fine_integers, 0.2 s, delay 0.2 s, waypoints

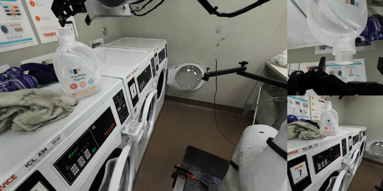R 630 -31 313, 76 -11 -64, 15 99 0, 84. Camera 189 318 349, 39 -75 -53, -89 -46 0
63049,-3123,31270,1756,22610,-753,8417

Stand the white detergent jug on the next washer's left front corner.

65066,-3715,32409,1925,22354,-938,8417
